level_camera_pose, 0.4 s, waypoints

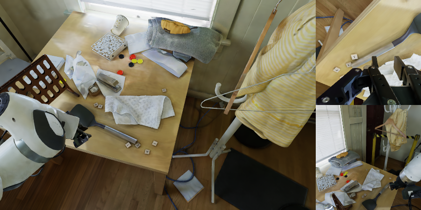R -262 696 301, 24 94 23, -51 -8 86, 31. Camera 868, 1 85 52, 100 -1 0
R434674325524594523449492586031

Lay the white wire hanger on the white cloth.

R461653316512595530457478588032
